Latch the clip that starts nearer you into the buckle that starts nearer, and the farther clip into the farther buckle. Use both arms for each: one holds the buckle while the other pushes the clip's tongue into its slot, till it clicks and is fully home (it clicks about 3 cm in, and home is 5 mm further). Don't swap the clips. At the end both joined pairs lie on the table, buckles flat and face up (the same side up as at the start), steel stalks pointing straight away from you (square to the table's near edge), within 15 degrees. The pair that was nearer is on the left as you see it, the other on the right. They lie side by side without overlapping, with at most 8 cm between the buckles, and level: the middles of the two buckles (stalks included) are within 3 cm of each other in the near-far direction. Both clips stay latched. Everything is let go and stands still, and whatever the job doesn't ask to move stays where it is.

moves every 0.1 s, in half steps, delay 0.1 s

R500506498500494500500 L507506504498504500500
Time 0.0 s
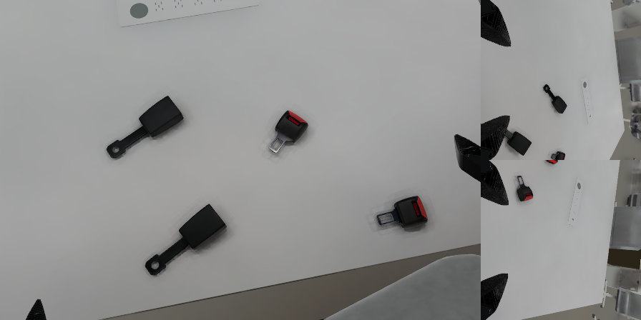C570 R584661327464556574589497545092e597656208 L428664268507557582600502491092e458626140

R499514496498488500500 L517514507496506501500
R504528489496480499500 L530524514492512500500e434486503
R503532486495472497500 L541530520490518500500e412486511
R509540485493472496500e562474488 L545540519485522503500
R507540487495472497500e563472490 L549540522487520502500
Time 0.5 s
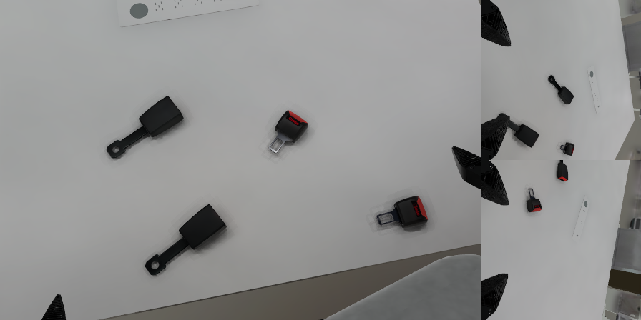C570 R583665325451558565579497561092e603654207 L434670271513563577598502481092e446625142

R511546484495472495500 L552536527489520502500
R506544481495470497500 L550538526487520504500
R505544483495470497500 L550538526489522504500
R507544485495470497500 L552536527489522504500e430514564
R503544484495470497500 L550540524489520504500
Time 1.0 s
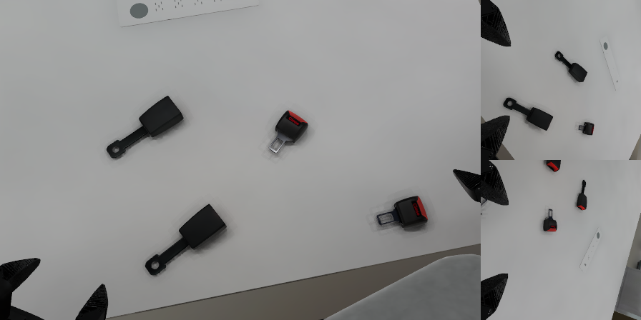C570 R583675321437561548559497581092e615648208 L446680277524571566593502464092e429629155

R501542484495468497500 L550536526489520504500
R499540484495468497500 L550540524489520504500
R501540486497470495500 L552536527491520506500
R499540485497470495500 L550540524489520506500
R501542486496468497500 L552538525489522506500e463512595
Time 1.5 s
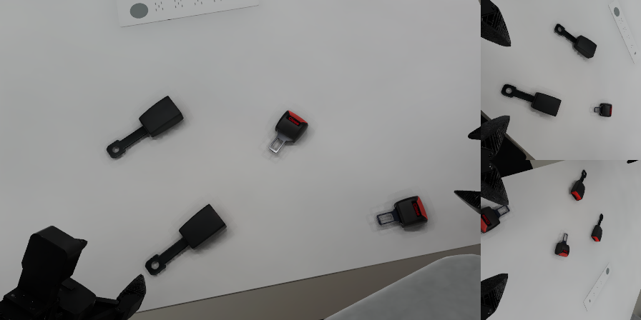C570 R583685317429565526533498595092e623644215 L458690282530579553586501449092e417635174

R501540486496468497500 L548538526491520506500e469508596
R501540486497470495500 L546538525490520508500
R499540485497468495500e527478546 L548540524488520508500
R501540486497468495500e527476550 L550538526490522508500
R503540484497468493500 L547534522490522508500
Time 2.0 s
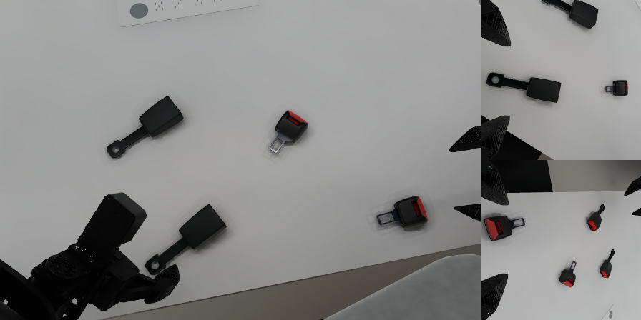C570 R583695313426568503503498600092e629640226 L470700289533586540576501435092e412638197

R499540484499470496500 L541532518490520508500
R500538488499472496500 L535526517493518507500
R500536488499476496500e509482549 L530522514495516507500
R500528492498484498500e513480535 L522518511495510505500
R504526491498490498500 L521516508497508504500e502492539
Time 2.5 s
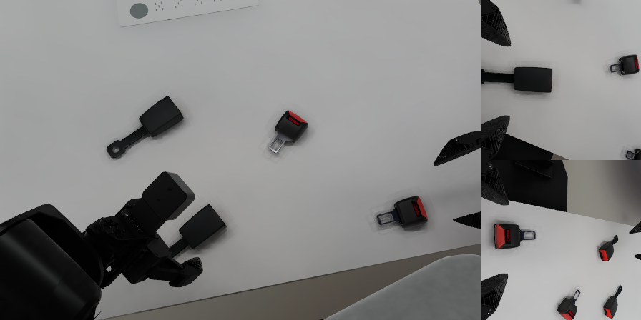C570 R583703309430570485478499598092e631638237 L479707293533590528565500424092e414639215

R500522492 L515512507e498492528
R499518494 L507510507
R499516496e509488508 L507508505
R499514496e513484509 L509508506
R504512493 L509506506
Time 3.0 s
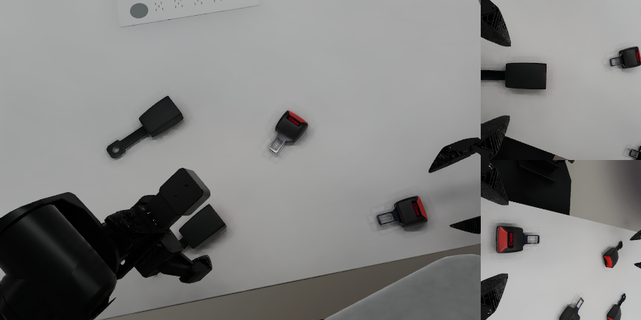C570 R583708308431571484476499597092e631636239 L482709294533591527562500422092e415639220

R499512494 L507506505
R501508496 L505504503e496492511
R500508498 L505504505e495490513
R501510496 L501506506
R498508498e505492505 L502504502
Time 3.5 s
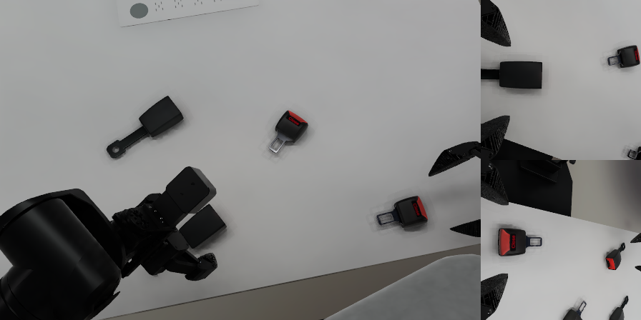C570 R583710307431571483475499597092e632635240 L483711295533591527563501422092e415638222

R498504498e507492505
hold
hold
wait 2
R496514501 L499512506
R493526503 L498524512
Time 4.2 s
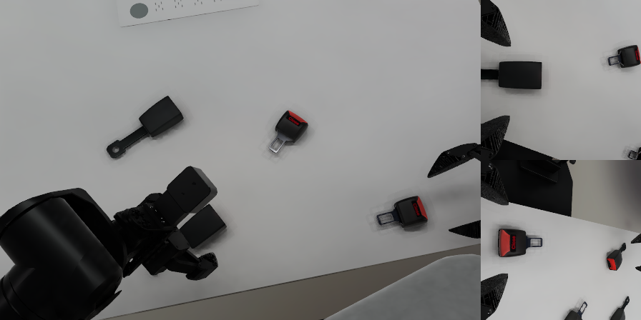C570 R583711307431571483475499597092e632635240 L484711296533591527563501422092e415639222

R487542502498500500493 L498540512498500500492
R485548501498500500493 L500548512498502500492
R490530500500500500494 L499532504498502502494
R494522501500500500486 L502524500498500502486
R494526501500500500488 L505524503500500500488
